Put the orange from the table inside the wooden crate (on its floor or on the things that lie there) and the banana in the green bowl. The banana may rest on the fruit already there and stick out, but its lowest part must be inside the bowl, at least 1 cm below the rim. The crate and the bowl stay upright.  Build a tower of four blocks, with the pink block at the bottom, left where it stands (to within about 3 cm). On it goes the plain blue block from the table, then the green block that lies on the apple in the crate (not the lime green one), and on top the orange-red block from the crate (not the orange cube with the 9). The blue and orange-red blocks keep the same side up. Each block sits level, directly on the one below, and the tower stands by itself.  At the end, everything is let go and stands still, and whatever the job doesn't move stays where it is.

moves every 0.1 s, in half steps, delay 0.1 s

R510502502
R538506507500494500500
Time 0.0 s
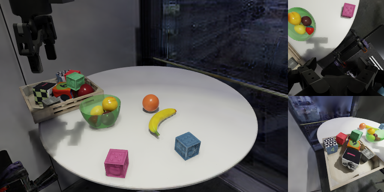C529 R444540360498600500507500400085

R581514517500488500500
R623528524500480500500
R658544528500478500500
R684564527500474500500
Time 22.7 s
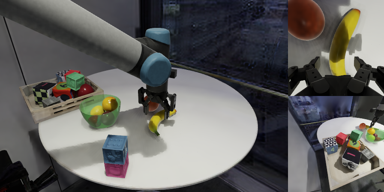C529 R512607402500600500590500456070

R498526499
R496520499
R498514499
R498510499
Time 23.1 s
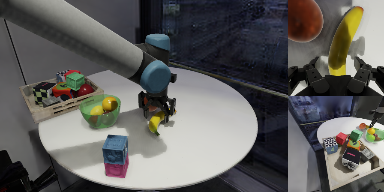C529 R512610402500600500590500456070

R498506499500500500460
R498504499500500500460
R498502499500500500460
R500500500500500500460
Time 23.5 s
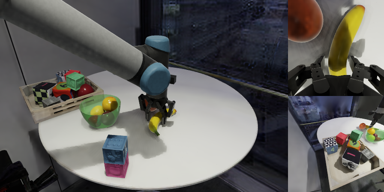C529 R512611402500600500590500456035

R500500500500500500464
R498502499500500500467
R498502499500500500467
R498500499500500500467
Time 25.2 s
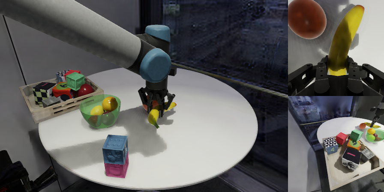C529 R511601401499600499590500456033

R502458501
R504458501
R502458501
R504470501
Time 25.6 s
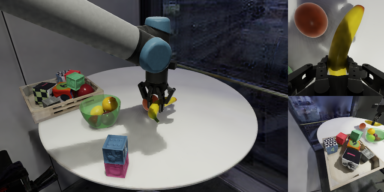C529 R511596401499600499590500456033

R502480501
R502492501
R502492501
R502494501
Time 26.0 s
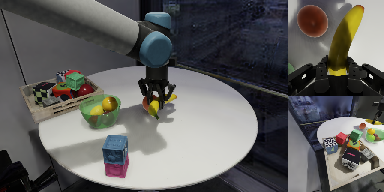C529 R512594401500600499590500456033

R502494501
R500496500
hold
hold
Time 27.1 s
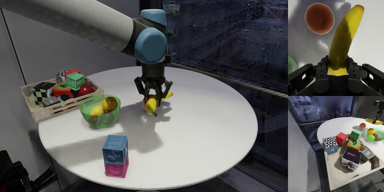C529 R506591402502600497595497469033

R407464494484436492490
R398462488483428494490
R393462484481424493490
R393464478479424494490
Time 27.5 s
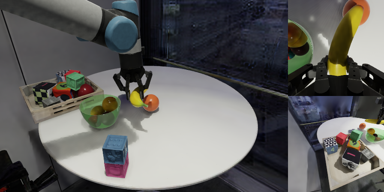C529 R488584400509599489599492512033

R398466476479426494490
R406470472479432494490
R416476474480438497490
R430482475482448496490
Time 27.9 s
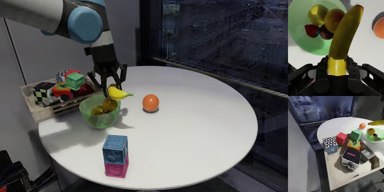C529 R469578395520596482582494557033

R450488480485460499490
R469492486492476499490
R485498495496490501490
R494500498
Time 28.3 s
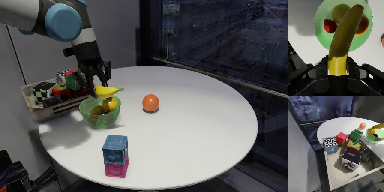C529 R464576393523595481572496569032

hold
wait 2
R499514504500498500490
R498526506
R497534509501498498490
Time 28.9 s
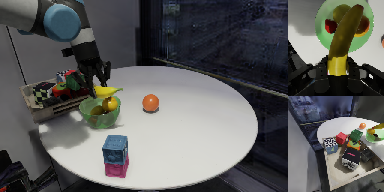C529 R464578393524595481572496569032

R497534508501500496490
R498534506
R499536502
R500536500
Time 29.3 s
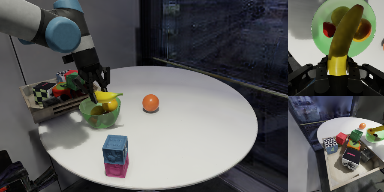C529 R464584394525595482572494569032

R500536500
R500530500
R500524500
R500520500
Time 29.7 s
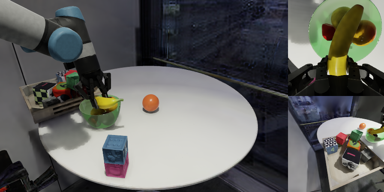C529 R464588394525595482572494569032

R500516500
R500514500
R498508499499500502517
R498506499499500502517
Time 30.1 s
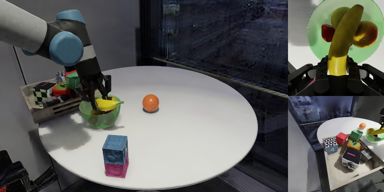C529 R464590394525595481572495569036

R500504500499500502517
R502502501500500500510
hold
hold
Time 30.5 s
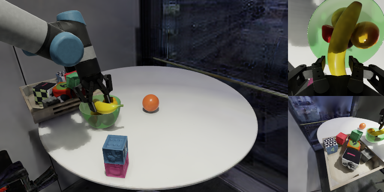C529 R464590394525595481572495570049

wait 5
R497490501
R494478504
R492468505
R491466507
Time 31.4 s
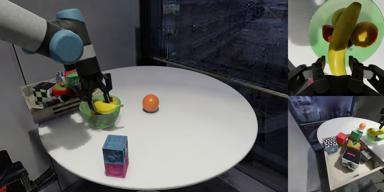C529 R463587395524595481572495569049

R491468507
R493470508501500498527
R493474506501500498527
R496482505501500498526
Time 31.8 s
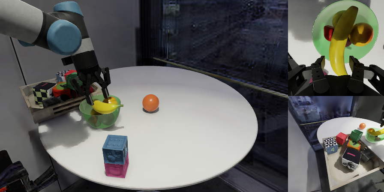C529 R462583395525595481572495569064

R497490503502500501512
R499494502
R499494502
R499494502
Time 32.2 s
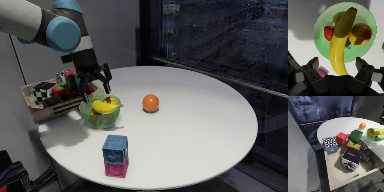C529 R462582396524595482572495569076

R499494502
hold
hold
hold
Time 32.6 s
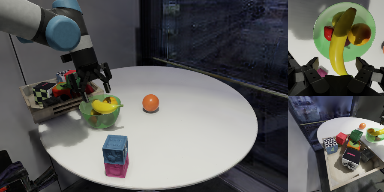C529 R461582396524595482572495569076

hold
R489500524502496505500
R462498582511484517500
R418492655519470535500
R373484707525460548500
R345476716526460552500
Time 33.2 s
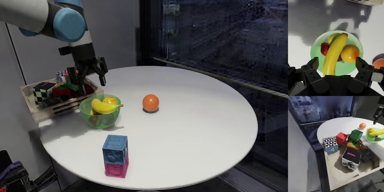C529 R446579423505600496559500581076

R347476685523464547500
R387482623516476533500
R445494557506488517500
R484502513
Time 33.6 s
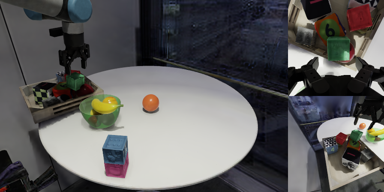C529 R428575444487599505547502588076

R500506500
R500506500
R500506500
R501506498
R501504498
hold
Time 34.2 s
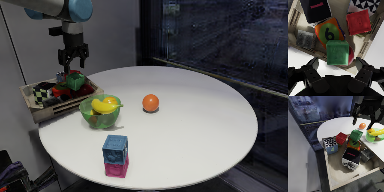C529 R428576444487599505547502588076

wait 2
R497512503
R493524506499498502500
R491532507501498504500
R491532507
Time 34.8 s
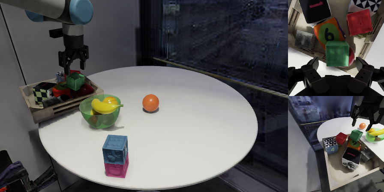C529 R427579445485599505546503589076

R492532505
R492534504499500502500
R493534502
R493524502
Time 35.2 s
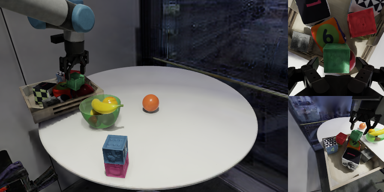C529 R426585445484599505546503589076

R495518502
R496514501
R496514501
R496508501
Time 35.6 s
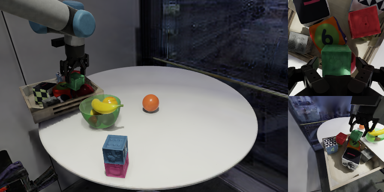C529 R426587445484599505546503589076

R497504501500500500460
R497502501500500500460
R498502499500500500460
R498502499500500500460
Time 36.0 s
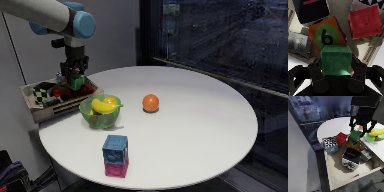C529 R426588446484599505546503589044

R498502499500500500460
R498502499500500500460
R498502499500500500460
R498502499500500500460
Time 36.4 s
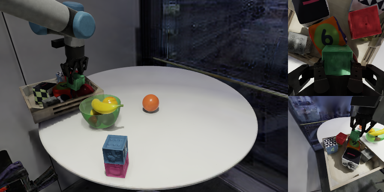C529 R426588446484599505546503589043

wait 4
R497490497
R497478497
R498468499
R499464502
R499462502
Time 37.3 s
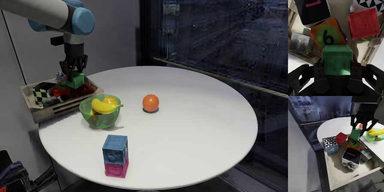C529 R426584445483599505546504589043

R498460499
R500460500
R499464502
R499476502
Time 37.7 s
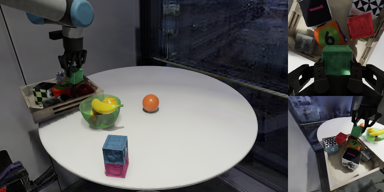C529 R425578445483599505546504589043

R499486502
R499492502
R499492502
R500492500
R500492500
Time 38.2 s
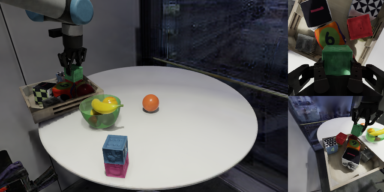C529 R425577445484599505546503589043

R500496500
hold
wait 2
R514496490498504499490
R557490461498518499490
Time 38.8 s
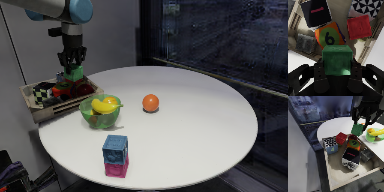C529 R426577445484599505546503589043

R612482415497538497490
R663478364496556494490
R686474317493570491490
R688474277490580492490
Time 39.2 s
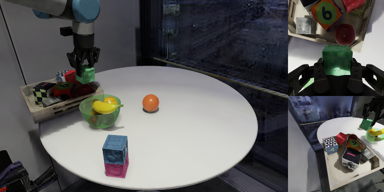C529 R450573425489599506570504571043

R668476249490588492490
R639482236490588492490
R604488240490586492490
R569494259491578495490
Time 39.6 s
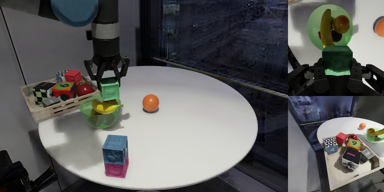C529 R477569379497600504597502524043

R539498293491568497490
R518500340492554497490
R505502400494534498490
R499504455498516499490
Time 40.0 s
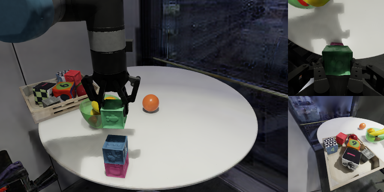C529 R482568348500600500599500488043

R498504487
hold
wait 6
R500514500
R500526500
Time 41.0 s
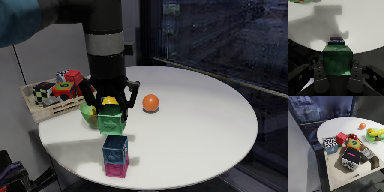C529 R482569346500600500599500487043

R500534500
R500534500
R500532500
R502528501
